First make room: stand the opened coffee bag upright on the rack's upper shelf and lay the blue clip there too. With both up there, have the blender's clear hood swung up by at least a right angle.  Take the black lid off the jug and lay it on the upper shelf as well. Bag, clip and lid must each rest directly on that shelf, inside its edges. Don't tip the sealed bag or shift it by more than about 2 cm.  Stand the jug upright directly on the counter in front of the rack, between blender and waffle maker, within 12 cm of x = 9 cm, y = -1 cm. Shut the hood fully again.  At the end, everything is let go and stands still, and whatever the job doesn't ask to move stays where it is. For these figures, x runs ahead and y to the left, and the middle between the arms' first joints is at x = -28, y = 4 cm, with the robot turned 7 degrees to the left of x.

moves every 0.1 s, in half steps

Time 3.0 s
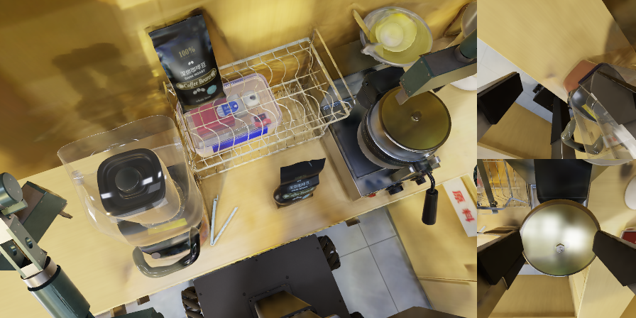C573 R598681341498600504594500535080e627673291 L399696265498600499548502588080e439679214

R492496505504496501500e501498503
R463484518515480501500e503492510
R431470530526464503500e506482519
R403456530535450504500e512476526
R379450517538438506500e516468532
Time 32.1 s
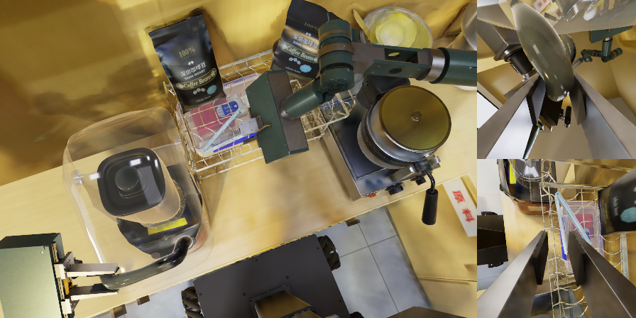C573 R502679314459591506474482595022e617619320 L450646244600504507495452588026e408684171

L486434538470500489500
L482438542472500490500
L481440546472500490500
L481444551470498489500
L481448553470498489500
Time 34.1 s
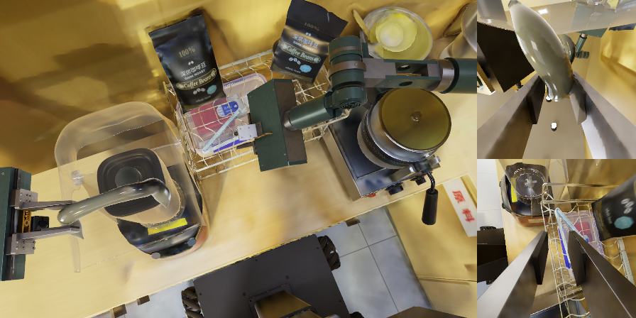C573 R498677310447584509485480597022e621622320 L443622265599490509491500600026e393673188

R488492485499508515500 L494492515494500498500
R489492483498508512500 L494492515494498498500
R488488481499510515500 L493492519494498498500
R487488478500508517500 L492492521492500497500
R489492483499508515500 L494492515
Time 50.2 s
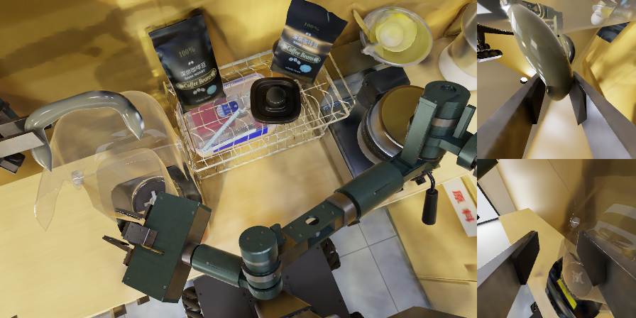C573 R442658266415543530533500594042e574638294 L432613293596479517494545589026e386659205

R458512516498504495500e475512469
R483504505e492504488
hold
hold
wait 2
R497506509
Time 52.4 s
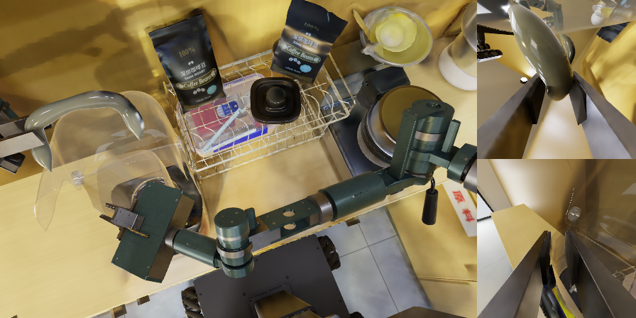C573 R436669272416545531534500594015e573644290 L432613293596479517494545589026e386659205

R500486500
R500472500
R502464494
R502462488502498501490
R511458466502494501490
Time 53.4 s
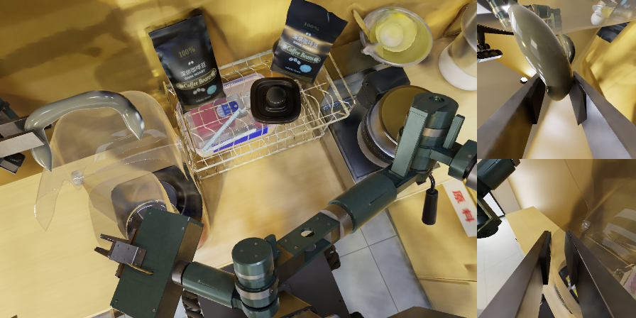C573 R442652256414545525529502596014e570639290 L432613293596479517494545589026e386659205

R506486483
R501494496
hold
hold
hold
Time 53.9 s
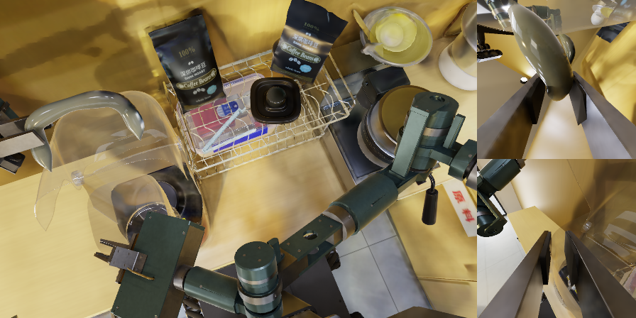C573 R443651254414545524527501596014e570639290 L432613293596479517494545589026e386659205

hold
hold
R509504505e507502505
R539512516498502499490e526510522
R575522528499504497490e551514540
R603534538500506496490e572518552
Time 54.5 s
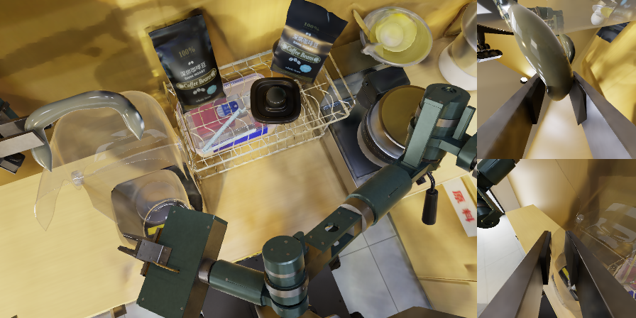C573 R454654258415546525529501596014e577640296 L432613293596479517494545589026e386659205

R623536537498506493490e586518555
R631536533498504493490e596516552
R624532527498504495490e592512545
R604526519498504495490e576506532
R562516510e546502519
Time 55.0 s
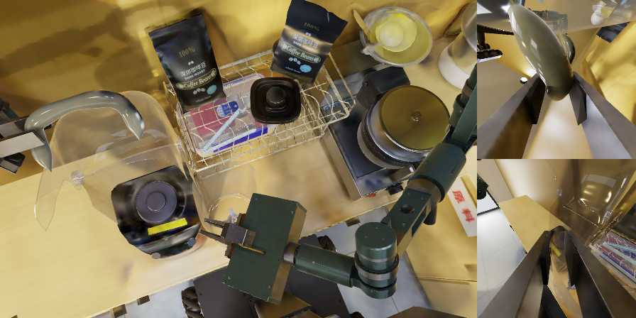C573 R485661264419551527533501595014e598644307 L432613293596479517494545589026e386659205

R521506506e517500506
R504502501
hold
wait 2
R502508507e506504500
R505534525501506503490e527516502
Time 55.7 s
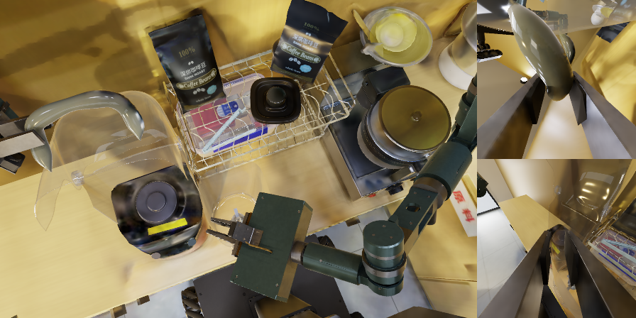C573 R487663266418550528533501594014e603645308 L432613293596479517494545589026e386659205

R515566546504510506490e551530500
R529596553504508506490e575538498
R546618549505506504490e589542495
R561628536506504500490e594542488
R571626516505498498490e594536483
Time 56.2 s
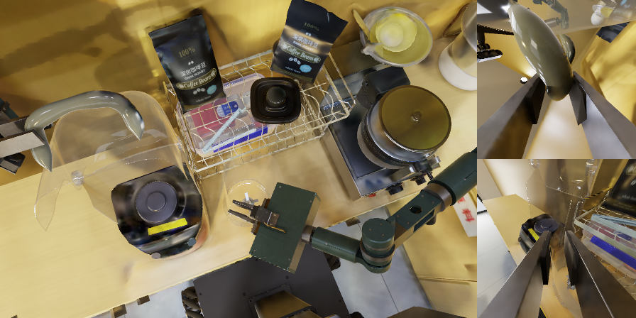C573 R497690277417544535538498593014e622654306 L432613293596479517494545589026e386659205

R573614499503494497490e585526483
R563592491503494497490e565518486
R542558490e538510490
R517522495e515504495
R503504499
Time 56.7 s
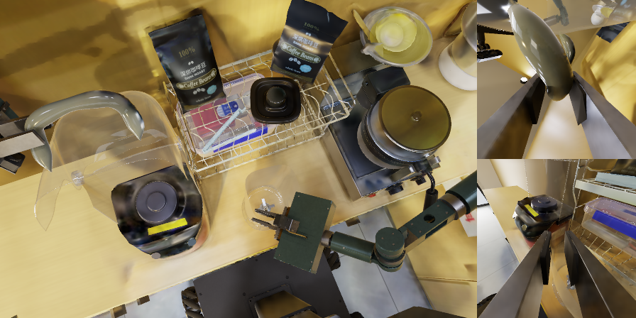C573 R508707275417545533535496594014e635658303 L432613293596479517494545589026e386659205

hold
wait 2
R500510500
R500522500
R500526500
R501526498
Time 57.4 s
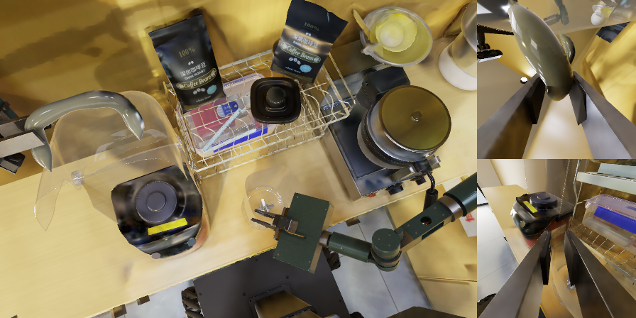C573 R508710276417545533534495594014e636659302 L432613293596479517494545589026e386659205

R500520496496500500490e493498502
R498514493494500500490e492496505
R496508492495498502490
R496510492495500502490
R500506496496502500527
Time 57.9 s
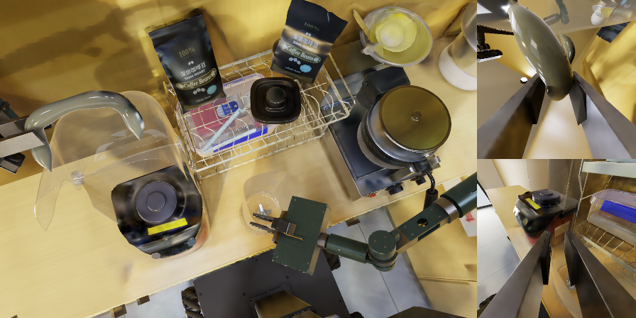C573 R507713274416545530534499594020e635660302 L432613293596479517494545589026e386659205

R501502498497500501527
R502502501498500499513
hold
hold
hold
R493478502497500497500
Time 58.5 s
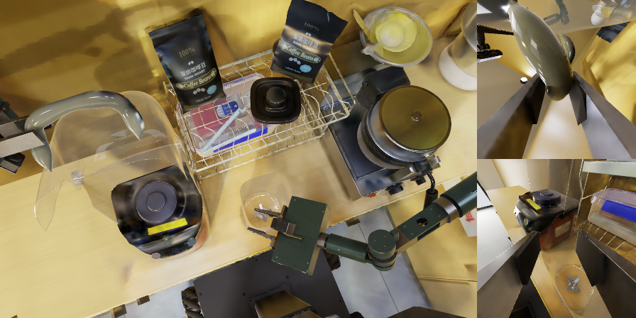C573 R507713274416546530534500594040e634658303 L432613293596479517494545589026e386659205

R487454506496500492500
R478426509498500489530
R473410509497500486530
R474420507497500490509e444428541
R480440508498500493500e455436530
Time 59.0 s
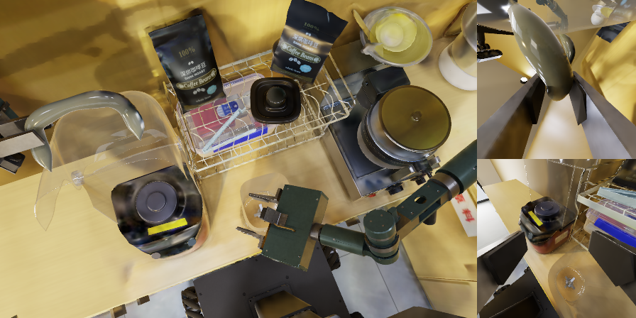C573 R502695276422556528534500594070e623646312 L432613293596479517494545589026e386659205

R490468503
R497492501
hold
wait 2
L504500489504500501500
L508502477509500503500
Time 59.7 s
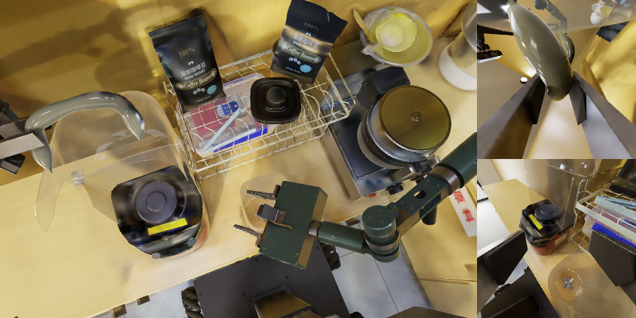C573 R501692277422556529534500594070e620642313 L433613292596479517493543590026e386660204

L509502476511500504500
L509504476512500502500
L510506474511500504500
L510506474513500505500
L510506474513500505500
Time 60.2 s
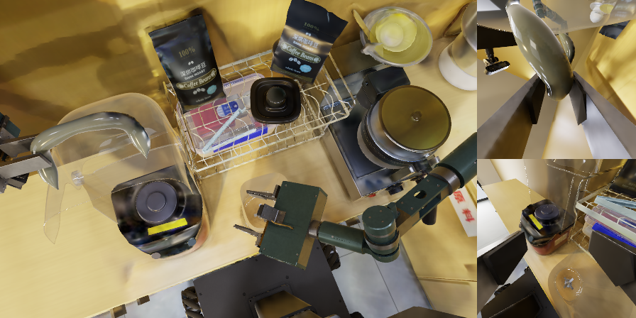C573 R501692276422556529534500594070e620642313 L435614285597481515492532594026e387663200

L510506474511500504500
L508506477509500503500
L510508478509500503500
L509508476511500504500
L509510476511500504500
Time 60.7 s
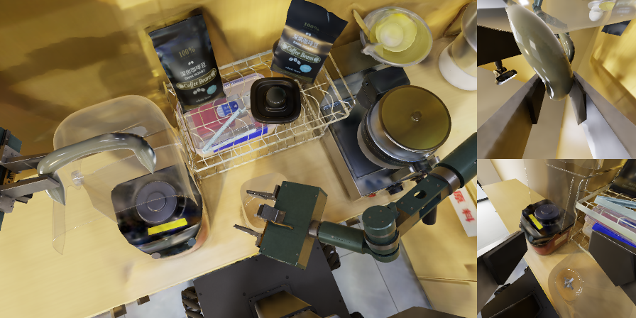C573 R501692276422556529534500594070e620642313 L438616278598483513490521597026e388666196

L511510476511500504500
L510510474511500504500
L508510477511500504500
L508512479509500505500
L508512477511500506500
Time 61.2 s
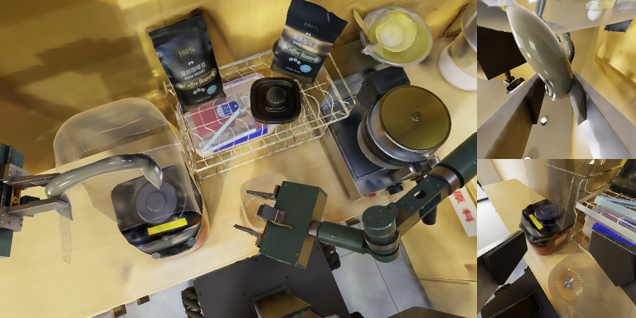C573 R501692276422556529534500594070e620642313 L440618272598486512489509599026e390669192

L509514476511500504500
L510514478511500504500
L508514477511500504500
L508512479509500503500
L507514481509500503500
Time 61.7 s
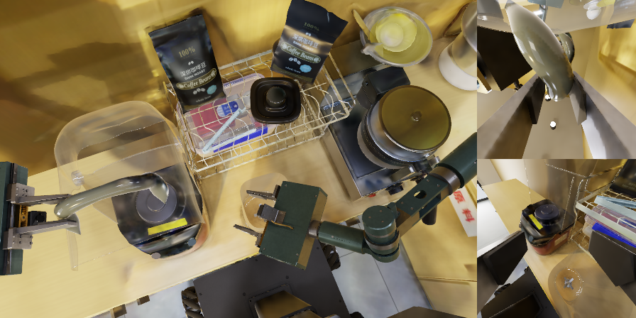C573 R501692276422556529534500594070e620642313 L442622266599489510489498599026e392672188

L508516479509502503500
L510518480511500506500
L510518480511500506500
L508518477511500504500
L507516481509500503500
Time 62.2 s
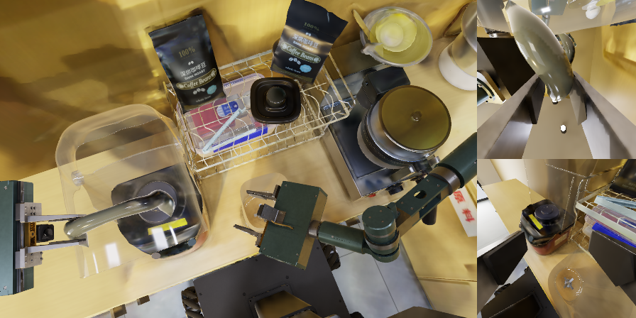C573 R501692276422556529534500594070e620642313 L445626260599492509490486599027e394675184

L506516483508500503500
L506518483509500503500
L507520481511500506500
L509520482511500506500e504506478
L509522482511500504500
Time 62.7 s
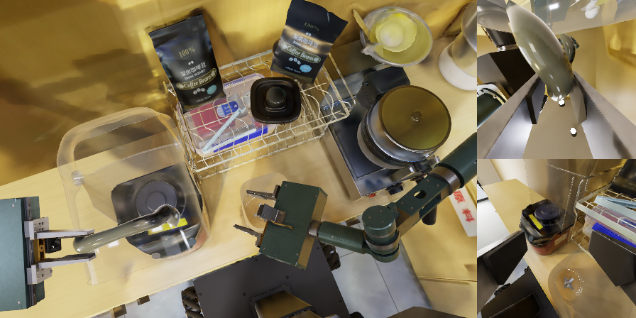C573 R501692276422556529534500594070e620642313 L447631255600496508491475596027e396677180

L506520483509500503500
L506520485508500503500
L506522485509500503500
L506522485511500506500
L506522485511500506500
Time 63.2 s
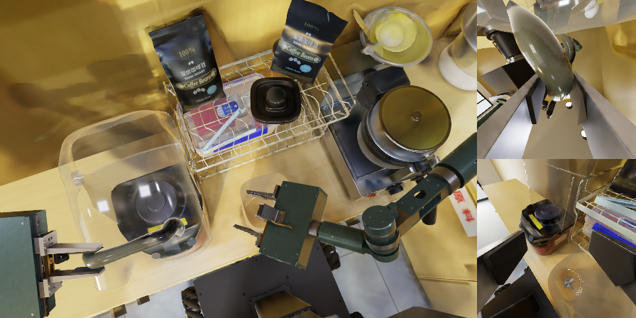C573 R501692276422556529534500594070e620642313 L448636250600499507493464593027e399680176

L506522485509498503500
L507520488509498503500
L507522488509500503500
L504524489509500503500
L504524489509500505500
